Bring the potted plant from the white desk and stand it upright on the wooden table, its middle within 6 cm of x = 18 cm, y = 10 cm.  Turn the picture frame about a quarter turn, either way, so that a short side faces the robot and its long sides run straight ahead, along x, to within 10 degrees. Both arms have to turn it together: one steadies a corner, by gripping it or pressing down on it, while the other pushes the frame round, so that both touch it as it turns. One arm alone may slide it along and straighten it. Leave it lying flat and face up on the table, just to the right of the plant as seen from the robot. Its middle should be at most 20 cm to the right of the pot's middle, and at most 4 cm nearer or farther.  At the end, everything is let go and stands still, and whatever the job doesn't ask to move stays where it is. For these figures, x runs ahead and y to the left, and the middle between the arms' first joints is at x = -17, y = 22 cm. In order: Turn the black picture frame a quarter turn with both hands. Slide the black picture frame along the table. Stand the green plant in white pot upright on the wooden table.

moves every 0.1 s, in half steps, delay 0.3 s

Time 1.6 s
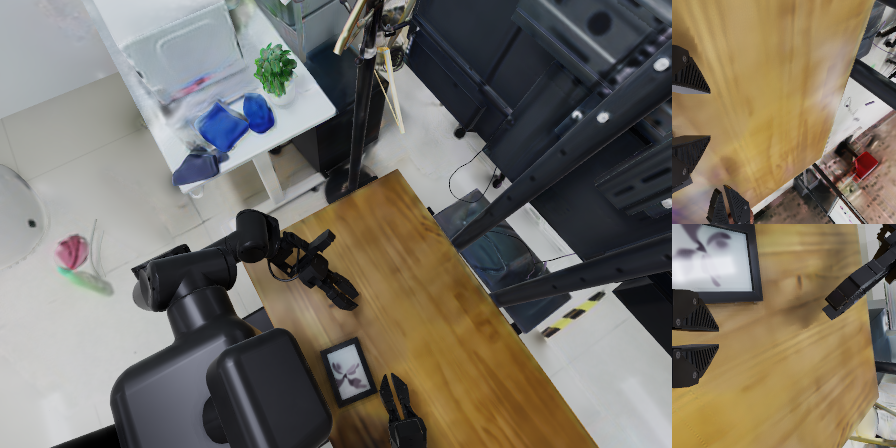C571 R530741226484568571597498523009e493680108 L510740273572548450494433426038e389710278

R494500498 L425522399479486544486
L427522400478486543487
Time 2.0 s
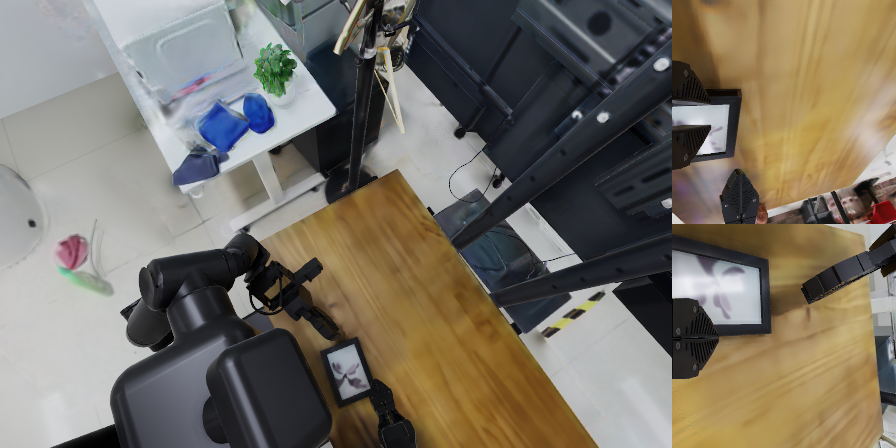C571 R523743223478570568595500531000e492676106 L496742252561561450522426437017e388707257

L469506452490498517494
L488500476495498506500
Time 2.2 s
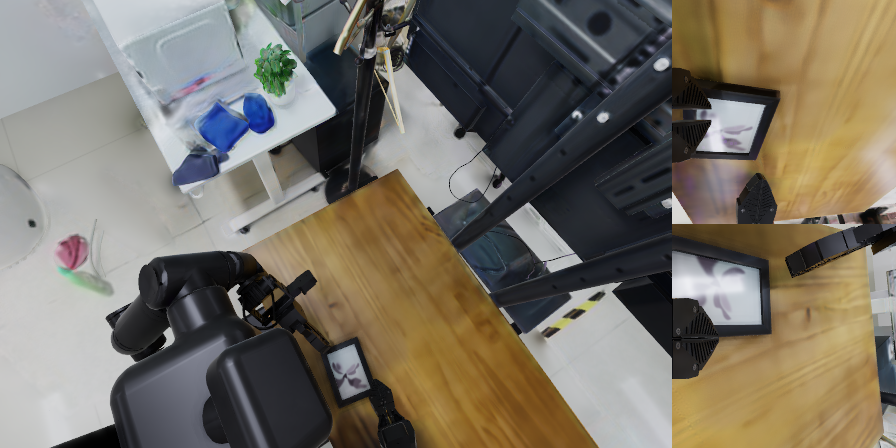C571 R523743223478570568595500531000e492676106 L489744243555566449536426444008e383702253

L496500492e489490504
Le492496511
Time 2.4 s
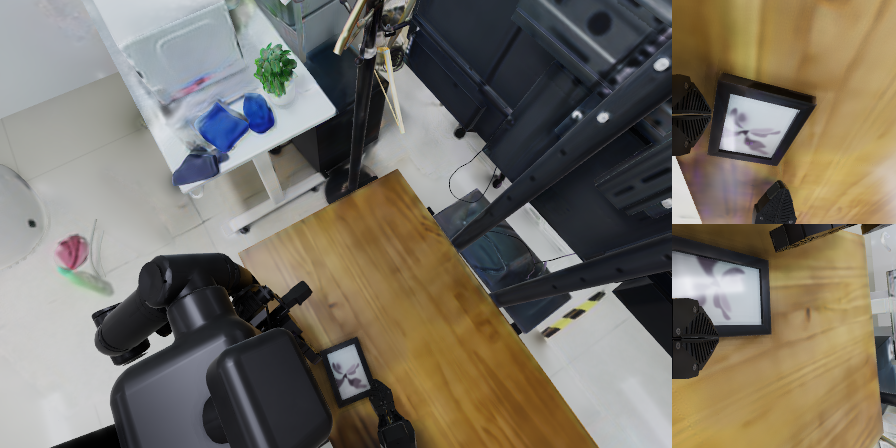C571 R523743223478569568595500531000e492676106 L485746237550568446544427448000e379697251

hold
L500498497
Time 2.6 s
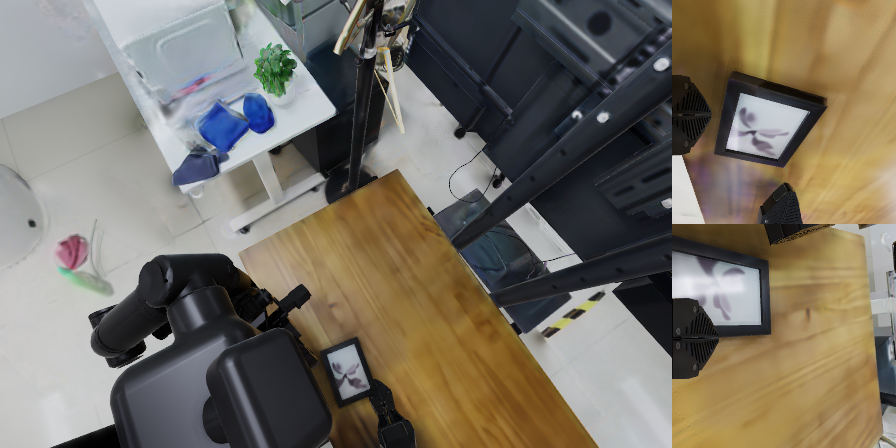C571 R523743223478569568595500531000e492676106 L484746235549568446546427449000e378696251

hold
hold
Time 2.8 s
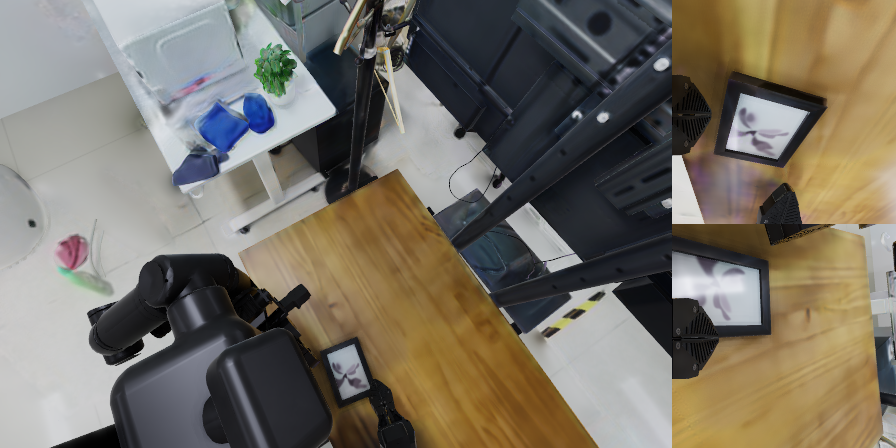C571 R523743223478570568595500531000e492676106 L484746235549568446546427449000e377695252

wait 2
R499518494 L500524493
R497536490 L501550488
R495548486 L500548490e488500533
R494544488 L499538494e479502554
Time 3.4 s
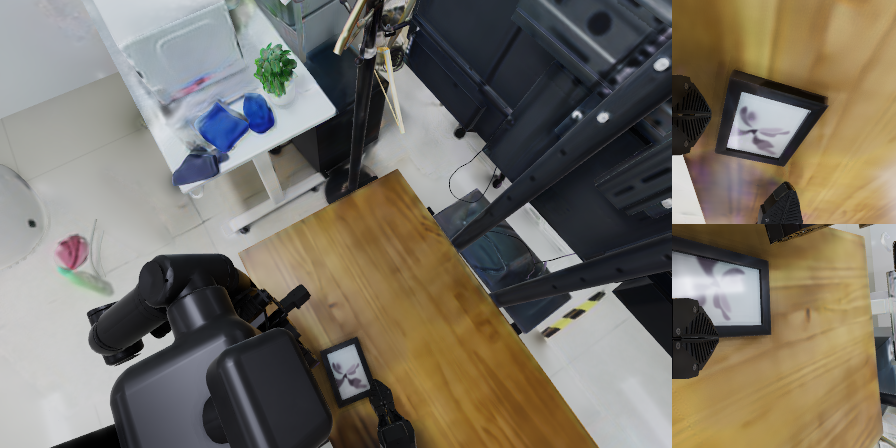C571 R523743223478569568595500531000e492676106 L484747235549568446545427449000e377695251

R498532493 L494524495
R501522496 L498508496
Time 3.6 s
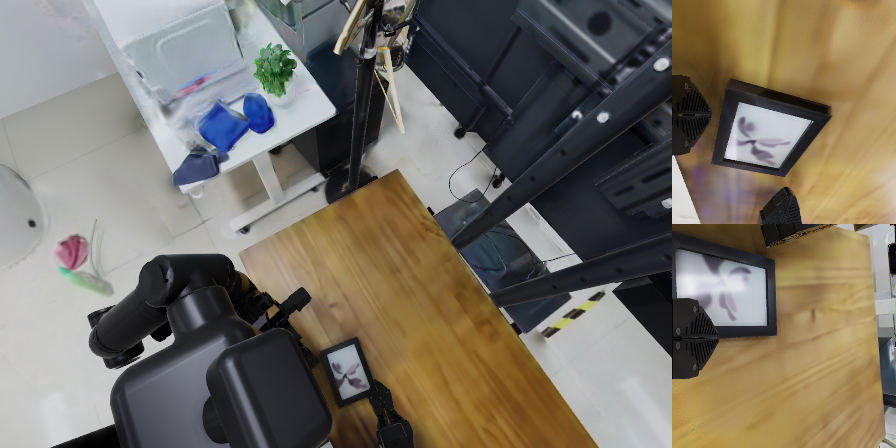C571 R523747222478569569595499531000e492676106 L484752234550568446545427449000e377695251

R503510500 Le492500527
R504508498 Le492500527
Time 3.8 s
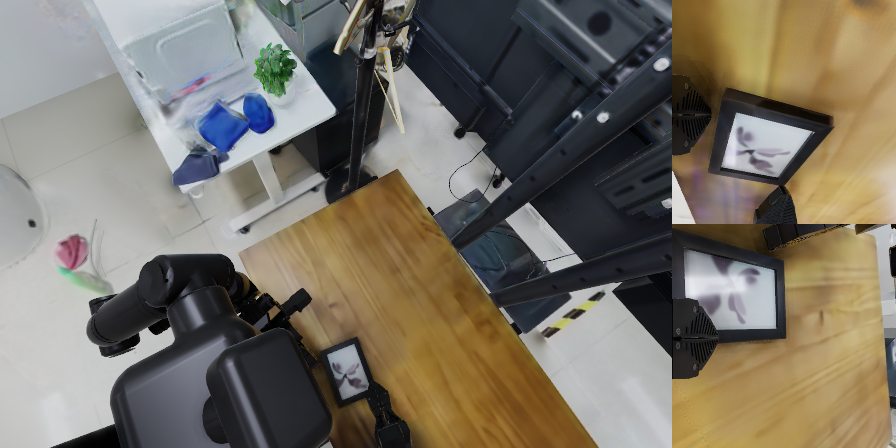C571 R522751221477569568595500531000e492676106 L484755234549568446546427449000e375695256

R502508497
R504508495
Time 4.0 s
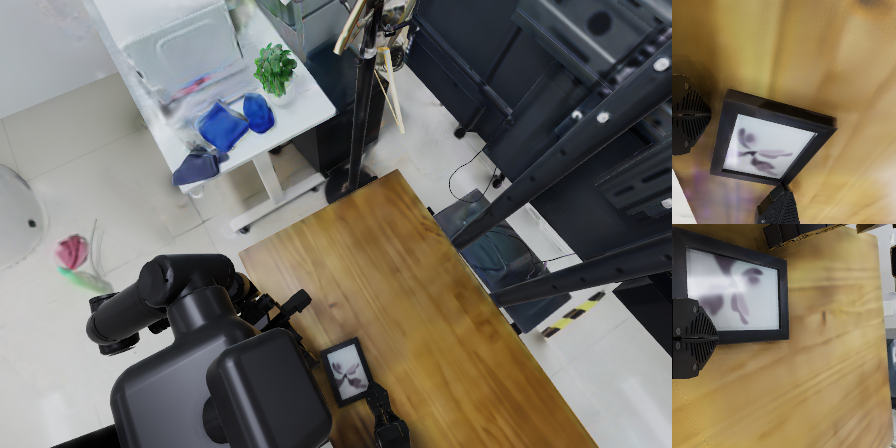C571 R522752222477569569595500532000e492677107 L484755233549568446546427449000e375695257

R504508495 L500502503
R504508495
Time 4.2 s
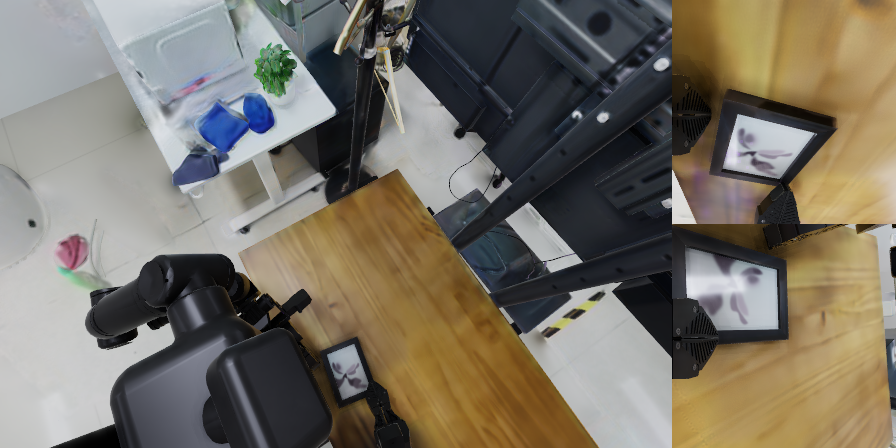C571 R522752222477569569595500532000e492677107 L484755233549568446545427449000e374695260

R504508495
R504508495
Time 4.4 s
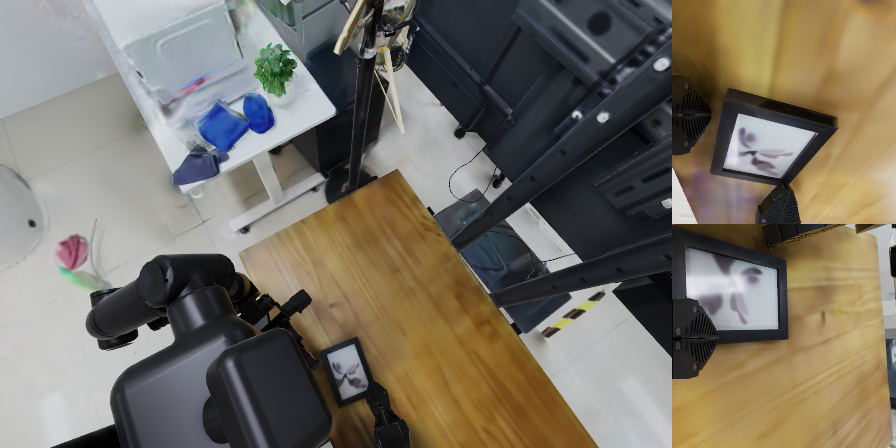C571 R522752222477569569595500532000e492677107 L484755233549568446545427449000e374695259

R504508495
R504508495
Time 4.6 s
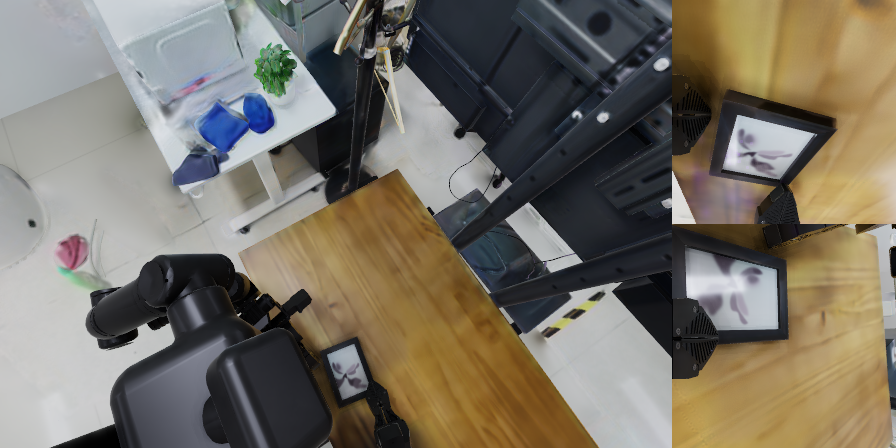C571 R522752222477569569595500532000e492677107 L484755233549568446546427449000e374695260

R504508495
R504508495
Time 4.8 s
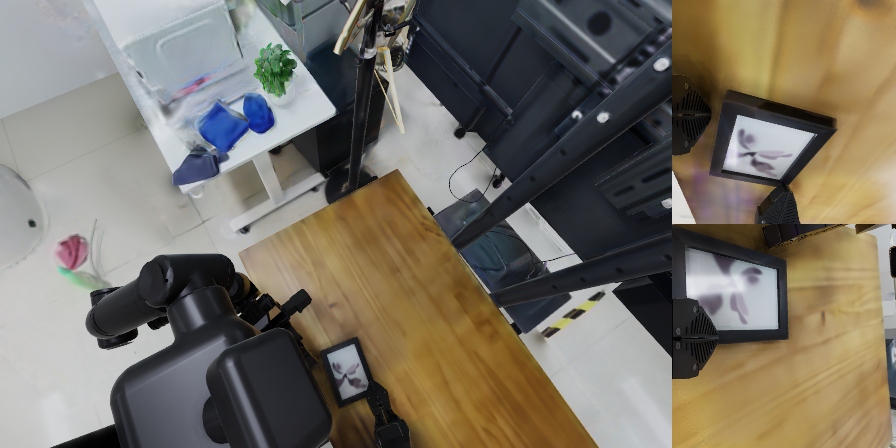C571 R522752222477569569595499532000e492677107 L484755233549568446546427449000e374695260

R502508494
R502506494 L510500513
R502504494 L524500525
R502504494 L532502547e520536567
R501504496 L534504558e519534589
R500504497 L538506559
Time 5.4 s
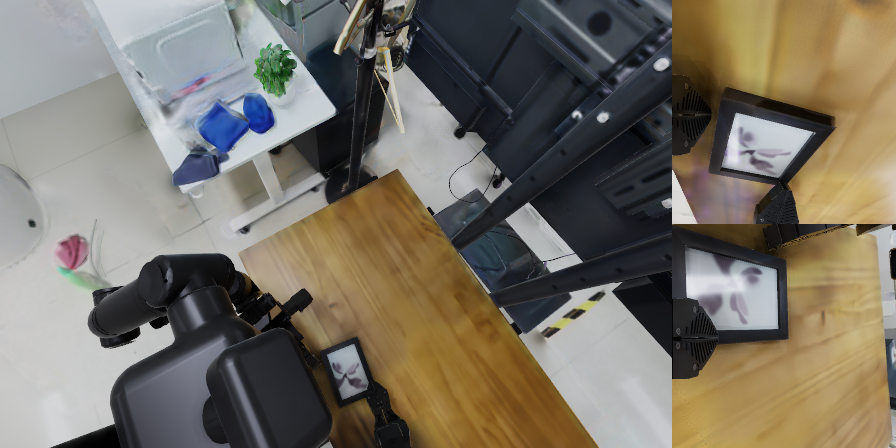C571 R522752222477569569595499532000e492677107 L485755234549568445546426450000e375696262

R500504497 L544504555
R500504497 L552502554
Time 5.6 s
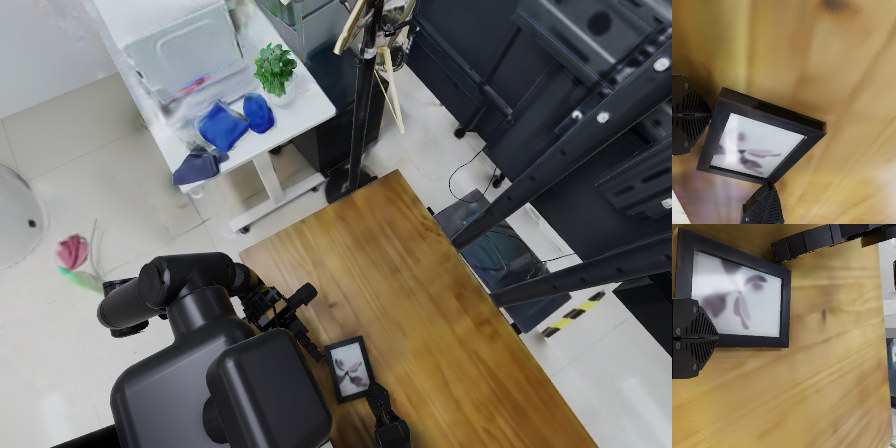C571 R523752222478569569595499532000e492677107 L489755239549568445546426450000e377700268

R500504497 L554502551e547534558
R500504497 L558502543e551532556
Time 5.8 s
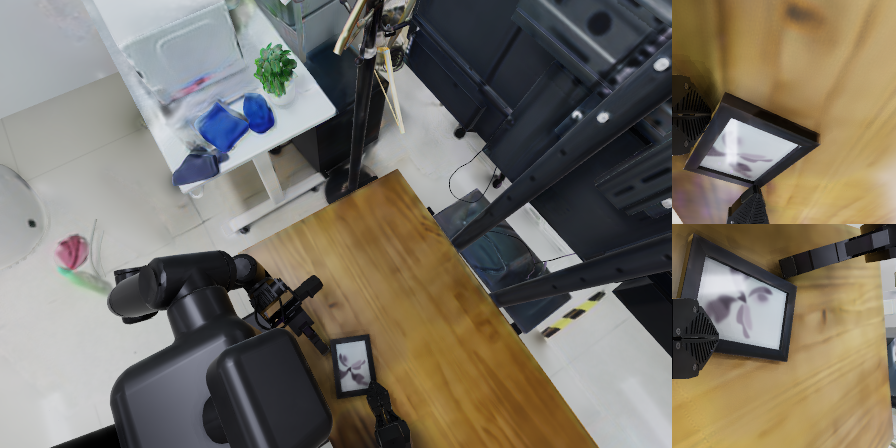C571 R523752222478569569595499531000e492677107 L492755244549568445546426450000e380704274

R500504497 L558502536
R500504497 L564500528
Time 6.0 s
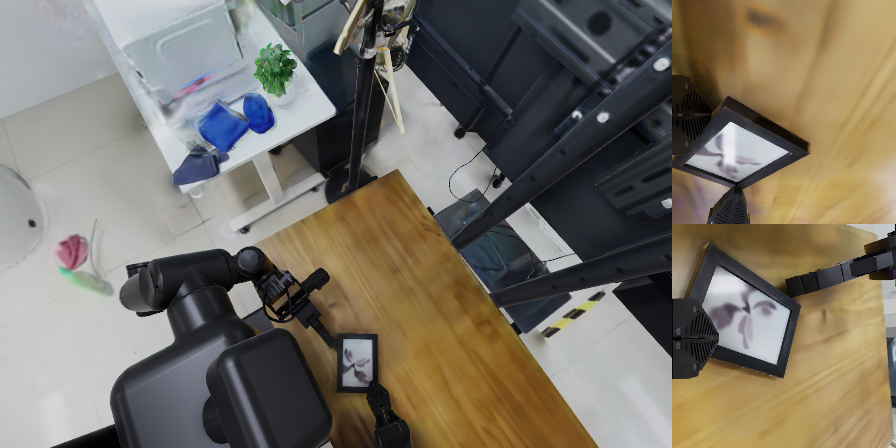C571 R523752222478569569595499531000e492677107 L497755249549568445546427450000e385707279

R500504497 L566498525
R500504497 L567498518
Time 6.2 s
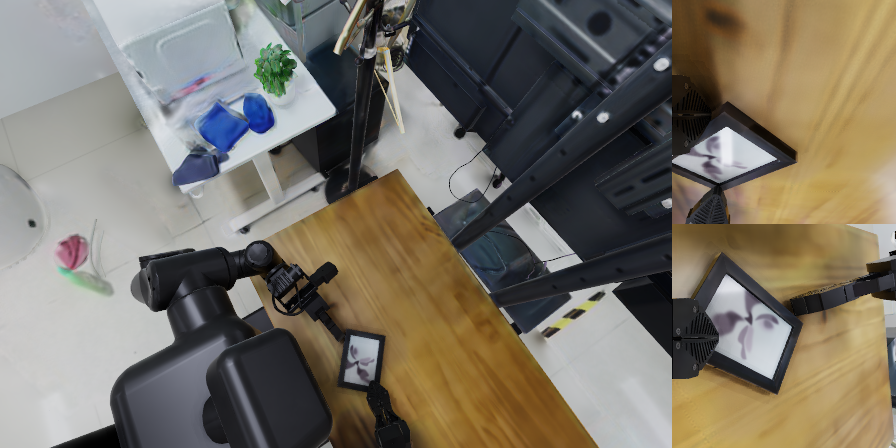C571 R523752222478569569595499531000e492677107 L503756253549568446546427449000e390710285

L569498512
R500504497 L570496503
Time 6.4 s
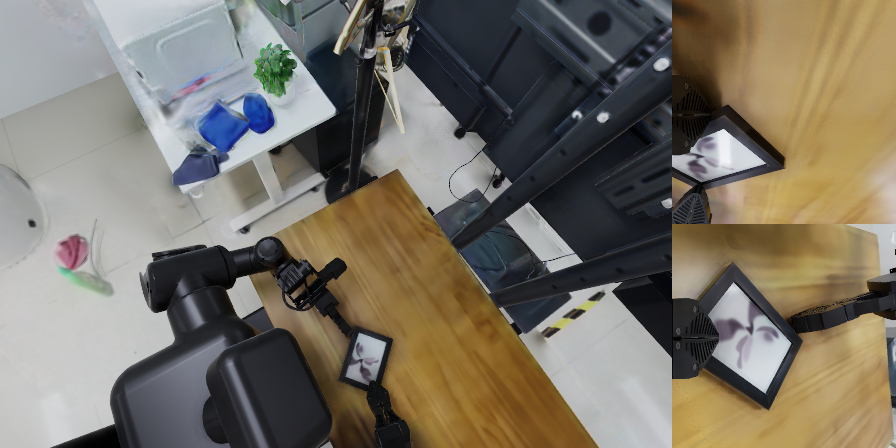C571 R523752222478569569595499531000e492677107 L509756256549568446546427449000e396713288

L571496498
R498502499 L569496494
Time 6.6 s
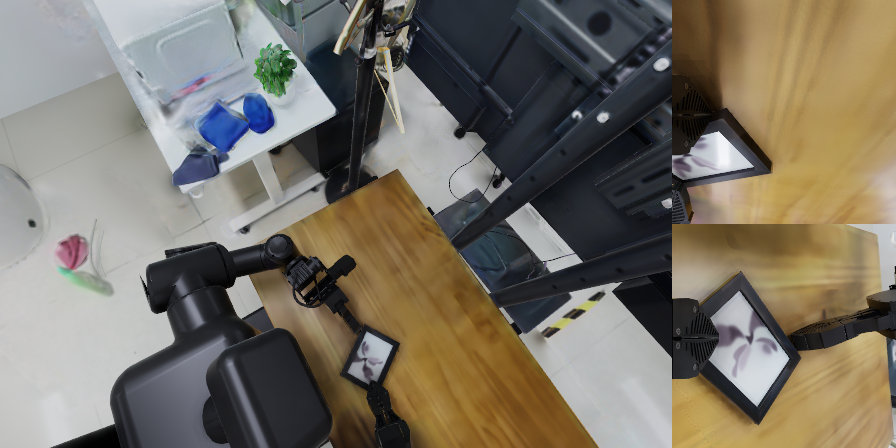C571 R523752222478569569595499531000e492677107 L515756258549569446546427449000e402716290

R498502499 L569496492e566510519
R498502499 L557496490e553506520
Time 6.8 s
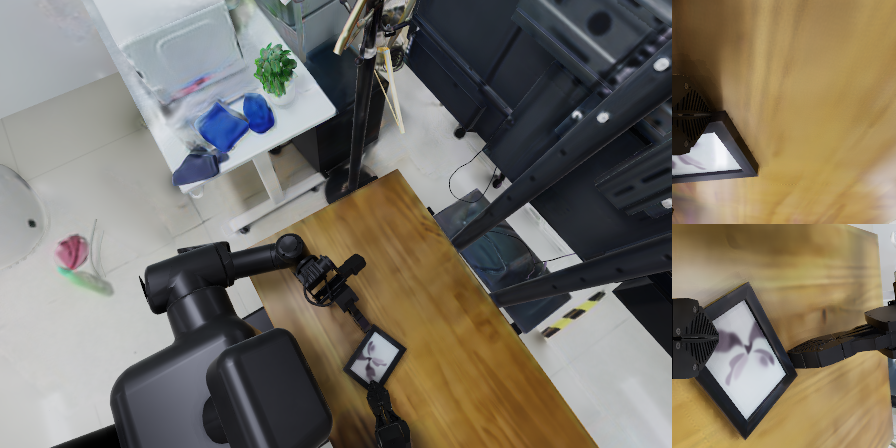C571 R523752222478569569595499531000e492677107 L522756258549569446546427449000e408718291

R497502498 L544496488
R497478498 L508468516
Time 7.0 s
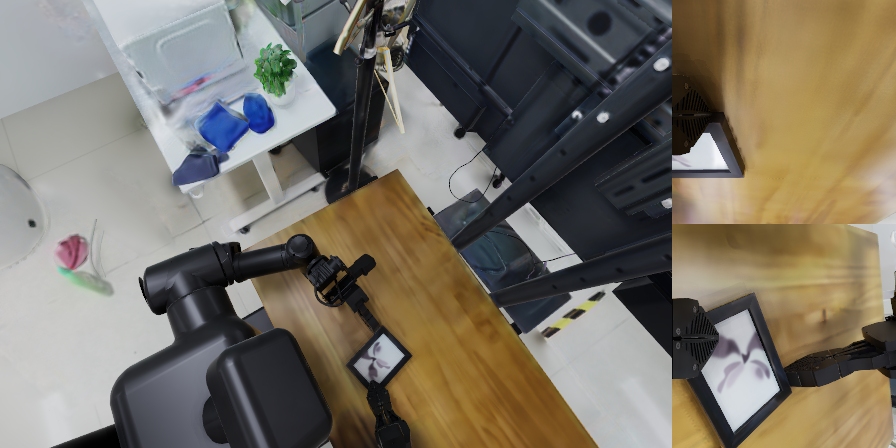C571 R523752222478569569595499531000e492677107 L529756258549569446546427449000e415719292

R498454499 L479440544
R502458507 L485460544
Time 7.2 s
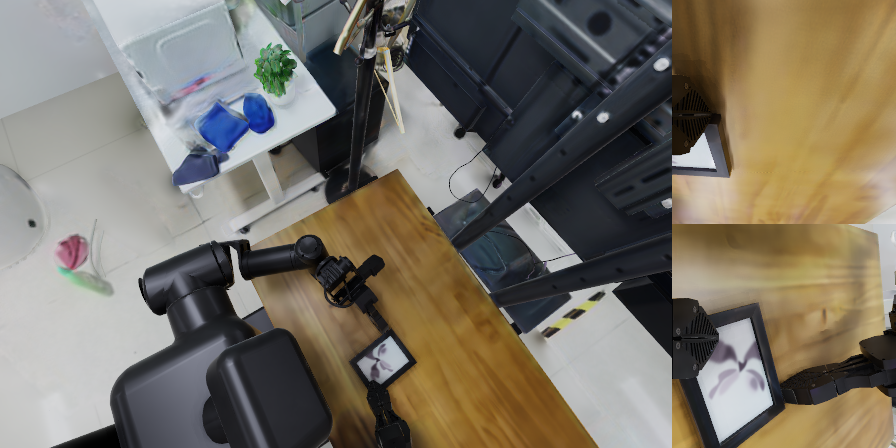C571 R523752222478569569595499531000e492677107 L534756257549569446546427449000e419720294

R503476510 L495488516
R500488507
